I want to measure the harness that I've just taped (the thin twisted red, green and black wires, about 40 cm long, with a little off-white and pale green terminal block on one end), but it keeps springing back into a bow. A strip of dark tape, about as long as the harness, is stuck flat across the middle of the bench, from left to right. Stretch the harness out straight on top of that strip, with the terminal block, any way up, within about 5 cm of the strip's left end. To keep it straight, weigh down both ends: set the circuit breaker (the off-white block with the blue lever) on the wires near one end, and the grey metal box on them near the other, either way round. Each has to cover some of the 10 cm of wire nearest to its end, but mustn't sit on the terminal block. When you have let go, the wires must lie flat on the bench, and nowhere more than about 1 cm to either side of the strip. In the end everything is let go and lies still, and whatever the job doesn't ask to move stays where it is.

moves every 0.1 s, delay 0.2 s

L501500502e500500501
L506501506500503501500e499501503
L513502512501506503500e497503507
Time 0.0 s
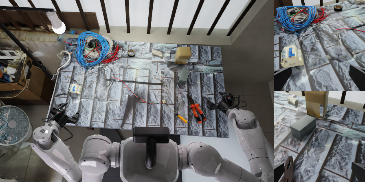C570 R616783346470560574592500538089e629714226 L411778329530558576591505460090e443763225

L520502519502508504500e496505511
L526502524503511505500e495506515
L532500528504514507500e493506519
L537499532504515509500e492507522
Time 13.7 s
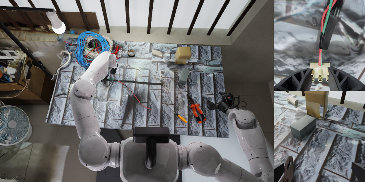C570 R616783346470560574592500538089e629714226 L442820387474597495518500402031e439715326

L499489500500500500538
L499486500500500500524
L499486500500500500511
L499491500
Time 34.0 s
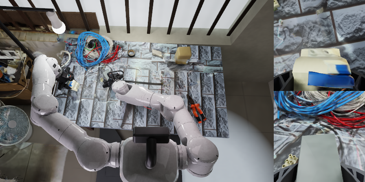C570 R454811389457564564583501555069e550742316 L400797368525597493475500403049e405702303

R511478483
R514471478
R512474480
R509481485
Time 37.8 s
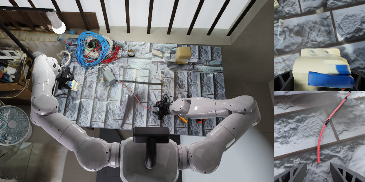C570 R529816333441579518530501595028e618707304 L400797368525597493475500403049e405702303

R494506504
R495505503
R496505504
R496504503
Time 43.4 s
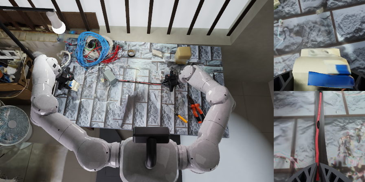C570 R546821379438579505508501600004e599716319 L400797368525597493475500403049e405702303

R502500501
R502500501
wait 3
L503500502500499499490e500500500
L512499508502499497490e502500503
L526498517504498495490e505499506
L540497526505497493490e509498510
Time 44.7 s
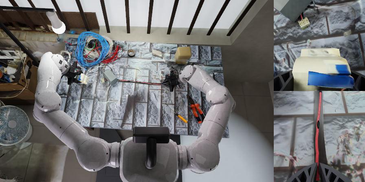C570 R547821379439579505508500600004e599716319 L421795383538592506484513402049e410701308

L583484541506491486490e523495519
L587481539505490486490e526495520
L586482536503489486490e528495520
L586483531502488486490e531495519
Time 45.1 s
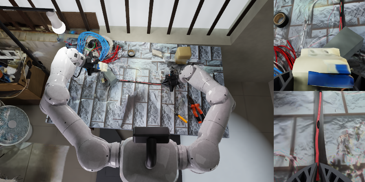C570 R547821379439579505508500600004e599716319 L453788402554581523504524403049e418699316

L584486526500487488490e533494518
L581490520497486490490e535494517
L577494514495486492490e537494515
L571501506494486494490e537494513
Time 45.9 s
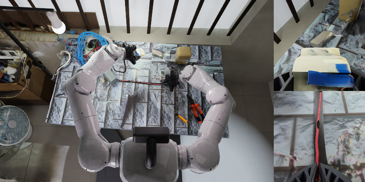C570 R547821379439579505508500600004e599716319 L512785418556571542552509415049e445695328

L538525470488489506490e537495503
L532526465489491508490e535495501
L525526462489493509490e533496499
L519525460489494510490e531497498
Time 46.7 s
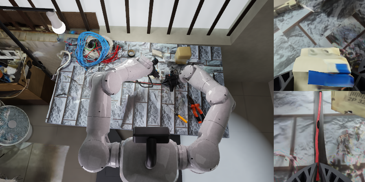C570 R547821379439579505508500600004e599716319 L533805391528592527574497433049e471693330

L502510474495499507490e515498496
L500507482497499505490e511499497
L500504490498500503490e506499498
L499501497e503500499
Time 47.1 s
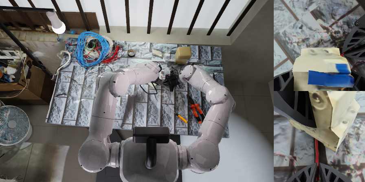C570 R547821379439579505508500600004e599716319 L534810380518596520576499436049e477692329

hold
hold
hold
hold
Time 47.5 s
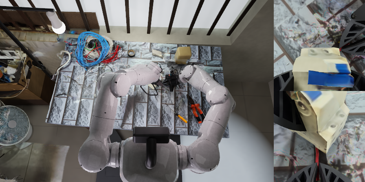C570 R547821379439579505508500600004e599716319 L534810380517597519576500435049e478693328

L500503500e500503501
L501509500e497510502
L500512499e496513503
L500508498e497508502
L499503499
L499503498
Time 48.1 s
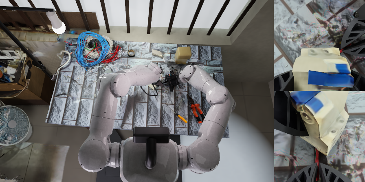C570 R547821379439579505508500600004e599716319 L534812380517597520576500435049e477695329

L499503498
L499503498
L499503498
L499502498
L499502498
L499502498
L499503498
L499502498
L499502498
L499502498
L499502498
L499502498500500501522
L499502498500500501522
L499498498500500500518
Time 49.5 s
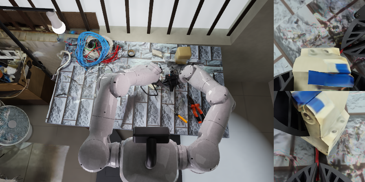C570 R547821379439579505508500600004e599716319 L534812380517596520576500435052e477695329

L499492498
L499492501
L501495503
L501497502
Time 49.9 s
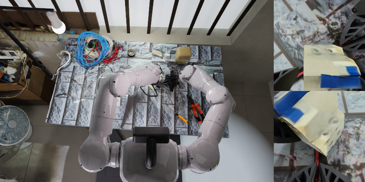C570 R547821379439579505508500600004e599716319 L533811379517597520576500435070e477694329

L501497502
L500497502
L500498502
hold
R500500500500499500514 L500495500
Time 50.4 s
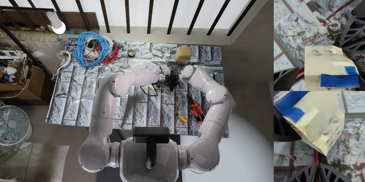C570 R547821379439579505508500600004e599716319 L533811379517597520576500435070e476693329

R500500500500499500512 L499491499
R503496499501500500508 L498488499
R504492498 L498488499
R506489499 L498488499
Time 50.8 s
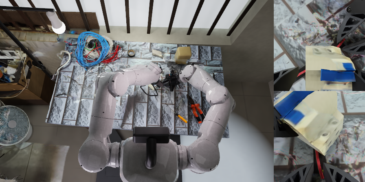C570 R547821379439579505507500600014e599716318 L533808379517597520576500435070e476691329

R507488499 L498488499
R507488498 L498488499
R507489498 L498488499
R507489498 L498488498
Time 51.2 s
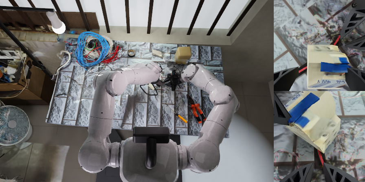C570 R550816379439579505508499600014e602712317 L533804378517596520576500435070e474687328

R507489498 L497488499
R507489498 L498489498
R507489498 L498489498
R504494499 L499493498
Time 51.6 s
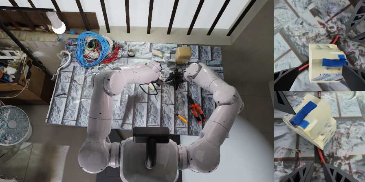C570 R552811379439579505508499600014e605709316 L532799377517596520576500435070e473684327

R501498499 L499497500
hold
hold
hold
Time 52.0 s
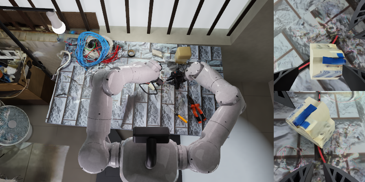C570 R553809378439579505508499600014e606708315 L532797377517596520576500435070e472682327

hold
R499504501499498500511 L501505498499502500519
R497508504499497500511 L502510497499503500519
R495510506500498500506 L502514498500502501511
R494509506501498500500 L502514498500502501500
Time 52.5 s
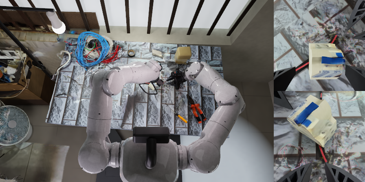C570 R553811379439579503506501600024e604709316 L532798377518597519575500434088e472683327

R495507505501497501500 L502513500
R495506505 L502512501
R496506505500498500500 L502511500
R495506504 L501510500
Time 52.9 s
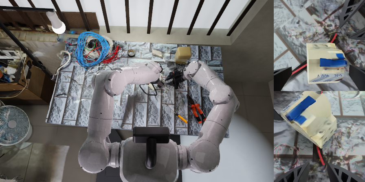C570 R552814380439579502503500600024e600713318 L533803377517597519574500433089e474686328

R495505504 L501509501
R495505503500499501500 L501508501
R495504502 L502507500
R495504502 L501507500
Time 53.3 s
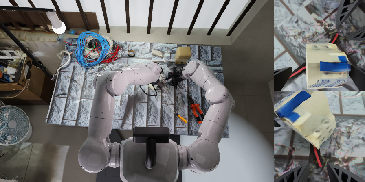C570 R551817381439579500500500600024e597716319 L533806377517597519574500433089e475689328

R496503502 L501507500
R496503502501499500500 L501507500
R496503501 L501506500
R496503501 L501505500
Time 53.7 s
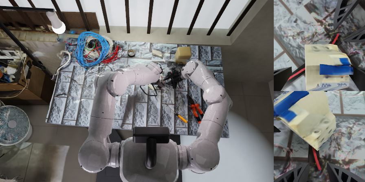C570 R550818382439579500500500600024e595718320 L533808378517597519574500433089e475691329

R497503501 L501505500
R497502501 L501505500
R497502501 L501504500
R497502501 L501504500
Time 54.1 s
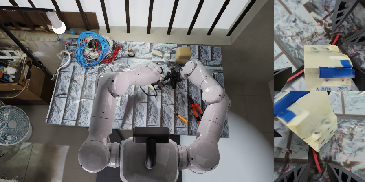C570 R549819382439579499499500600024e595719320 L534809378517597519574500433089e476692329

R497502502 L501504500
R497501502 L501504500
R497501501 L501504500
R497502501 L500504500
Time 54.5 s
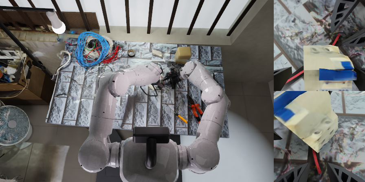C570 R548820382439579500499500600024e594719320 L534810378517597519574500433089e476693329

R496502501 L500504500
R496501501 L501504500
R497501502 L501504499
R497502501 L501504499e497506501
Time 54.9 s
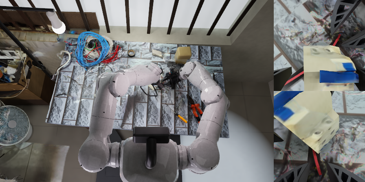C570 R548821382439579499499500600024e593720320 L534811378517597519574500433089e476694329

R497502501 L500504500e497506502
R496501501 L501504500
R497500502 L500503500
R498500502
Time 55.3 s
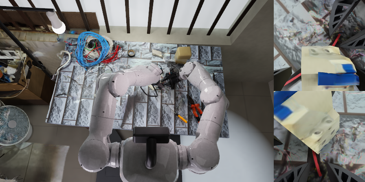C570 R547822382439579499499500600024e593720321 L534812378517597519574500433089e476695329

R498500501
R498500500
R498500500
R498500500
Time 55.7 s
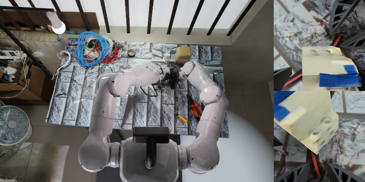C570 R547822382439579500499500600024e593721321 L534813378517597519574500432089e476695329

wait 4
R499500500500500500476 L500500500500500500460
R499500500500500500476 L500500500500500500460
R500500500500500500488 L500499500500500500460
L500499501500500500460
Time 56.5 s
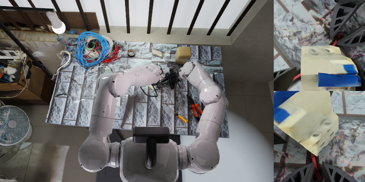C570 R547822382439579500499500600005e593721321 L534813378517597519574500432057e476695329

L500500500500500500460
L500500499500500500460
L500498499500501500460
L500495500500501500460
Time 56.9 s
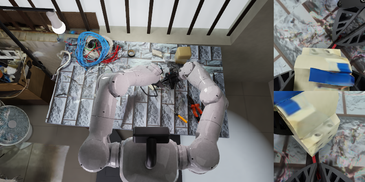C570 R547822382439579500499500600005e593721321 L534812379517597520574501432050e476695329

L501493501
L501493504
L502494506500501499490
L502495506
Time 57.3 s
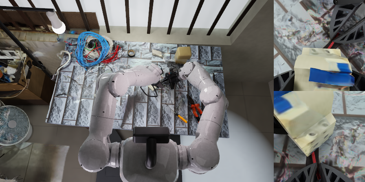C570 R547822382439579500499500600005e593721321 L534811378517597518573500431050e476695329

R500499499500501500496 L501496507
R500499497500502500496 L501497506501501500490
R501499496499503500496 L502498506
R502499497 L502498505
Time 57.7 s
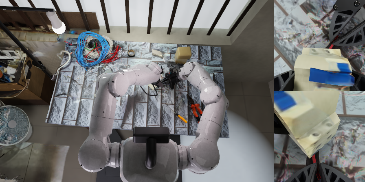C570 R546822382438579501501500600005e594720320 L535810379518597517572499430050e476694329

R502499498500502500496 L501498504501501500490
R501499498501503500496 L501498505
R501500497 L501498506501501500490
R502500496499502500496 L502498506
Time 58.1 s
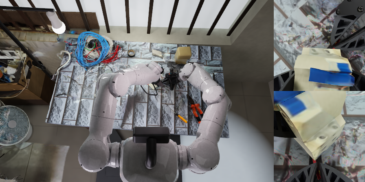C570 R547821381438579503504500600005e596719320 L535810379518597517571499430050e477695329

R502500498 L501498505501502500490
R502499498500502499496 L501498505
R502500498500503499496 L501498505
R502500497 L502497505
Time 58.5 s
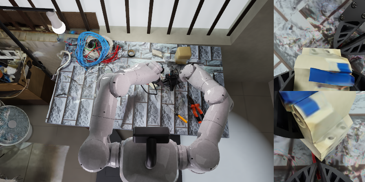C570 R547821380438579504507500600005e598717319 L536810380519597517569499428050e477695329

R502500497500502500496 L501498504e496503501
R502500498 L501498504e495503501
R502501497500502500496 L501498503
R503501498500503499496 L500498504
